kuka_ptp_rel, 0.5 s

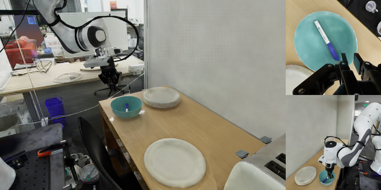R joints 51 25 -13 -119 -10 144 5, 481 334 143, 12 -16 -98, -64 74 -20, 20. Camera 266 -456 514, 39 80 -46, 90 -44 -1

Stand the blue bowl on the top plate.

PTP_REL {A1 0.01, A2 0.00, A3 0.01, A4 -0.04, A5 0.07, A6 0.08, A7 -0.01}
GRIP(19.7)
